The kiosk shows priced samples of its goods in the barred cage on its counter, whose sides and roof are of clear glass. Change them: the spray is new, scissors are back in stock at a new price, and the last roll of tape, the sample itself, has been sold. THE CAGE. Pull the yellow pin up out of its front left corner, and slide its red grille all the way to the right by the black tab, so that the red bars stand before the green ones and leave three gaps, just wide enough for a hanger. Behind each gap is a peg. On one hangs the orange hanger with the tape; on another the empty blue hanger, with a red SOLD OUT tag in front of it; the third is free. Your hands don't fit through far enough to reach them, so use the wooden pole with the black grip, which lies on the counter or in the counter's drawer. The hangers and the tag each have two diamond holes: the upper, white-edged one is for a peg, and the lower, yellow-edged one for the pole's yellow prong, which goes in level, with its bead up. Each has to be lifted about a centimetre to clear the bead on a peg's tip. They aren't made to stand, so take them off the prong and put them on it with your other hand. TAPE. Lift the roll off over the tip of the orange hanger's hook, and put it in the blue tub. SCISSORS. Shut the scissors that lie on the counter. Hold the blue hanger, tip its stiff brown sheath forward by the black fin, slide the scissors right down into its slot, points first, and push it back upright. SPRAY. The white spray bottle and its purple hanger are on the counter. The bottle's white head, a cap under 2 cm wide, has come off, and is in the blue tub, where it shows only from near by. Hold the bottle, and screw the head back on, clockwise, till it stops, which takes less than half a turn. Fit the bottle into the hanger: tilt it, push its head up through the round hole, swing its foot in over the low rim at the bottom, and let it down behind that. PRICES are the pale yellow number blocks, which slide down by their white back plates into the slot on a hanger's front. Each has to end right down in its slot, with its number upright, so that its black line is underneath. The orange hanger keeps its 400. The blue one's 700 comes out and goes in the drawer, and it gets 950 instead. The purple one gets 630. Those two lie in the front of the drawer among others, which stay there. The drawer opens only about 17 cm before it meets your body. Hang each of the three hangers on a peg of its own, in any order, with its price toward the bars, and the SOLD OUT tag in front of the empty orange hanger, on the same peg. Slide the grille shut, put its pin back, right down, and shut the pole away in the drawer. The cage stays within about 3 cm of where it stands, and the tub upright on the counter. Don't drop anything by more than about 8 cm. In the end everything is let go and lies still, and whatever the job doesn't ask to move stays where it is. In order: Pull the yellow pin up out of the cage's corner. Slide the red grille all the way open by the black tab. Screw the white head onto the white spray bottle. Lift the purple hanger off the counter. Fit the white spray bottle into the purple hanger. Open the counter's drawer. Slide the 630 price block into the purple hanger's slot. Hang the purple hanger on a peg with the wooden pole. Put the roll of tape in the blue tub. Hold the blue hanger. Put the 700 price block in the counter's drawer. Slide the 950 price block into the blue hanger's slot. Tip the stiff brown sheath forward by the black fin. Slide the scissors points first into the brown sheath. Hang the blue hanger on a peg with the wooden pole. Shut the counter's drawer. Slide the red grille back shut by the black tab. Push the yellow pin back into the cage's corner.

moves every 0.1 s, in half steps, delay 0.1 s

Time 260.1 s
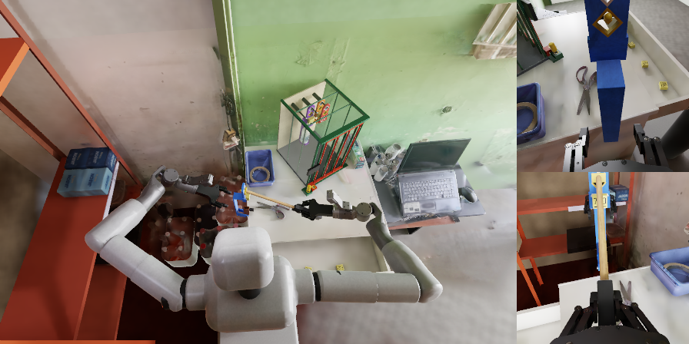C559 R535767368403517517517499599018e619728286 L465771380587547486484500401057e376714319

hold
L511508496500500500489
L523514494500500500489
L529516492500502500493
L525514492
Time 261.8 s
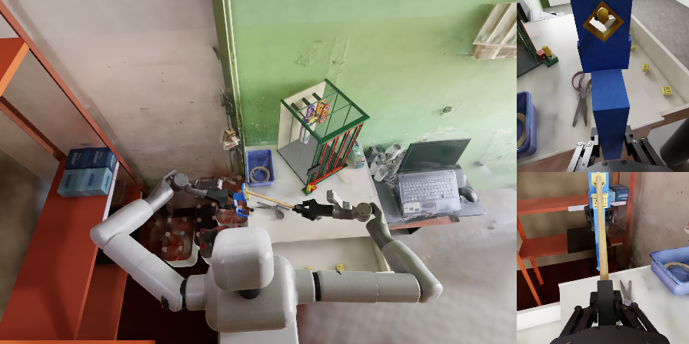C559 R535767368403517516517499599018e619728286 L474776377588546485483501401030e378715322

L501500502500500500471
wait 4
R500504500
R500508500
R500510500
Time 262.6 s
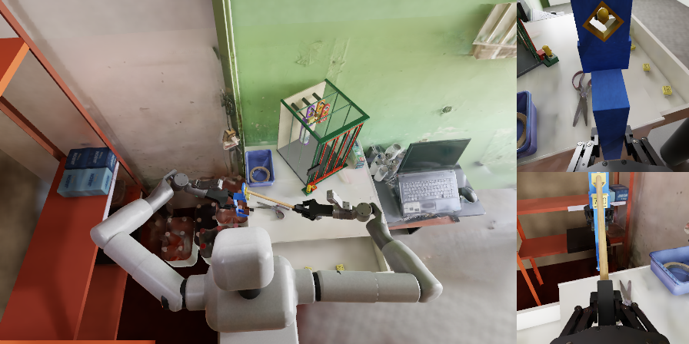C559 R535768368403517517517499599018e619728286 L474777377588546485483501401030e378715322

R500510500
R500510500
R502512499
R502514499
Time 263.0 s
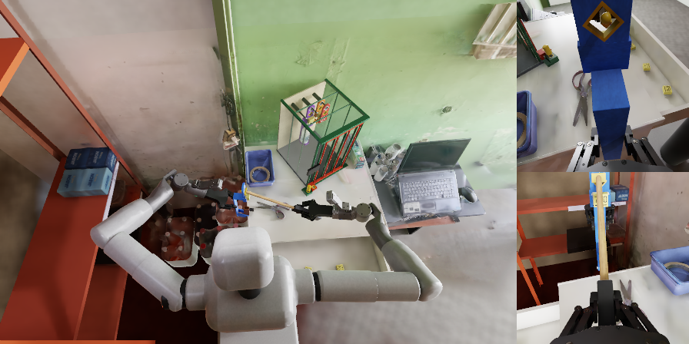C559 R535769368403517516516499599018e619728287 L474777377588546485483501401030e378715322

R502512499
R500508500
R500504500
hold
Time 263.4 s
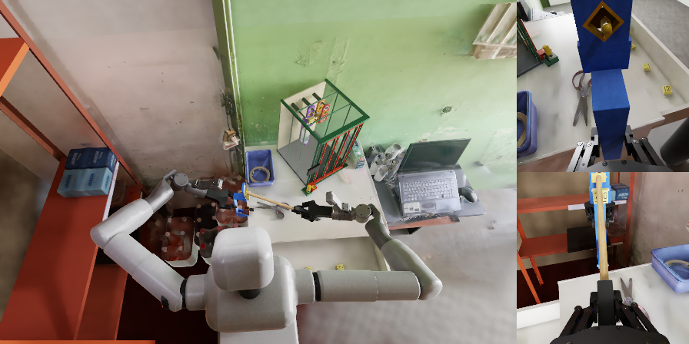C559 R535771368403517516517499599018e619727288 L474777377588546485483501401030e378715322

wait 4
R506502504502498499490
R510502509
R511500509500496500490
R514500504
R516500503
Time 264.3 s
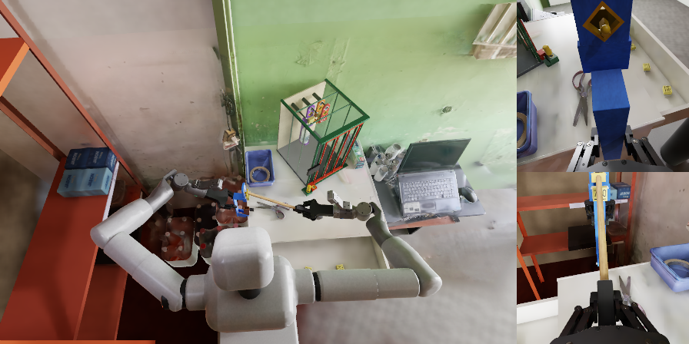C559 R537771369403518514514499599018e619727290 L474777377588546485483501401030e378715322

R517498501
R521496499
R525496498
R527500499
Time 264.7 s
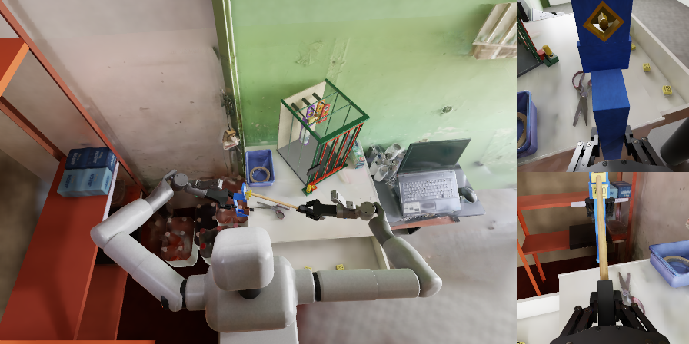C559 R541771369403518514514499599018e619727289 L474777377588546485483501401030e378715322

R528502503499504498490
R529504505
R528502503499504498490
R525502504
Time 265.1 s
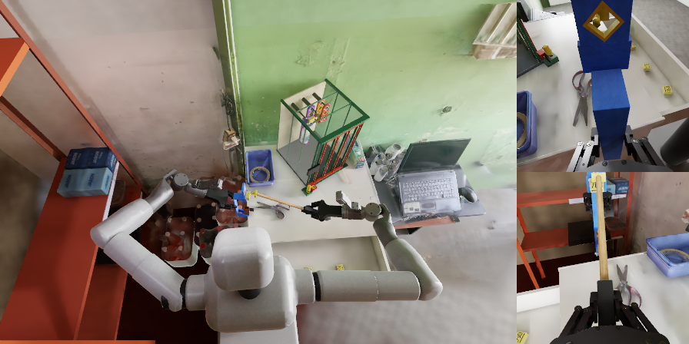C559 R547773369403520516516500599018e619728287 L474777377588546485483501401030e378715322

R523506505501506496490
R523510507500508494490
R523510507498508494490
R524512509498508494490
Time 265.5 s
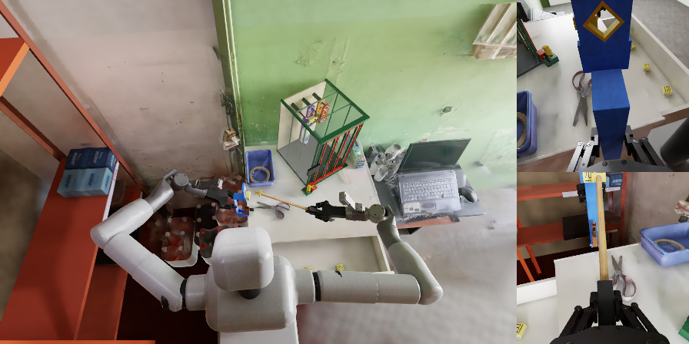C559 R551775369405523519519500598018e619729285 L474777377588546485483501401030e378715322

R526512508498508494490
R526512508498508494490
R526514508498508494490
R519510506499506496490
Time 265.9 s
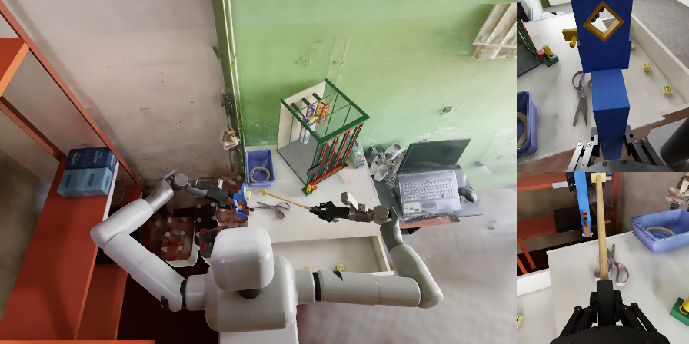C559 R556778371407528523525501597018e619729282 L474777377588546485483501401030e378715322

R516510505499506496490
R519514506498508494490
R522518507497510492490
R524516509497510492490
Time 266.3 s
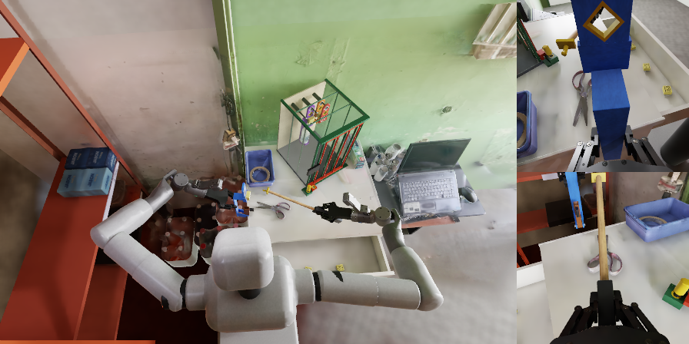C559 R560782372410533528530501595018e619730280 L474777377588546485483501401030e378715322

R522516507497508492490
R522516507497508492490
R516510505499506496490
R517512507499508496490
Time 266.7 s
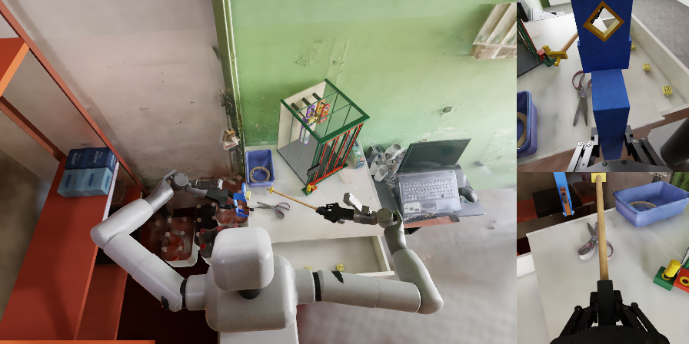C559 R564785373413538532535501594018e619731278 L474777377588546485483501401030e378715322

R520518508497510492490
R522518507497510491490
R518516509497508492490
R518516509497508492490
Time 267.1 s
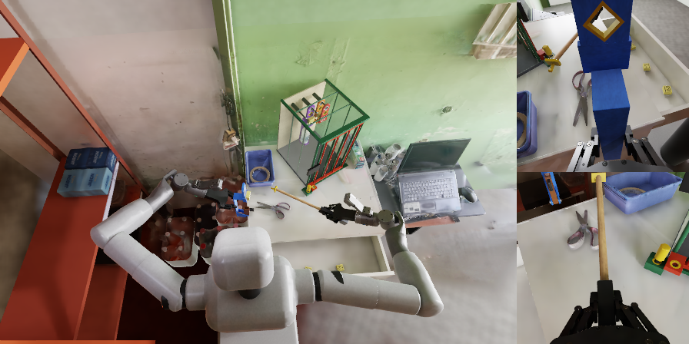C559 R568789375418543537541501591018e619731277 L474777377588546485483501401030e378715322

R519518506496508493490
R521516506497508492490
R522516507497510492490
R522516507497510492490
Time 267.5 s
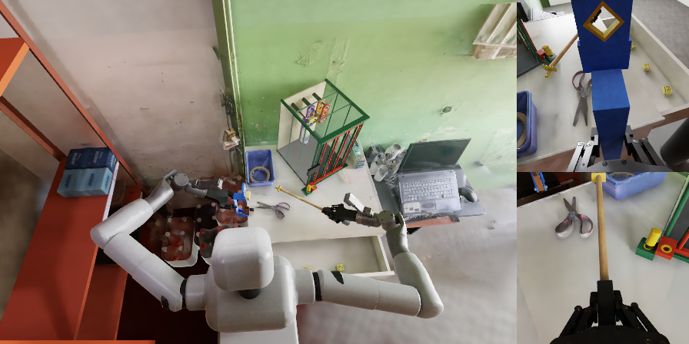C559 R572793376423549540546500589018e619731276 L474777377588546485483501401030e378715322

R519516506497508492490
R522516507498508494490
R522518507498508494490e498512494
R516514505498506494490e498512494
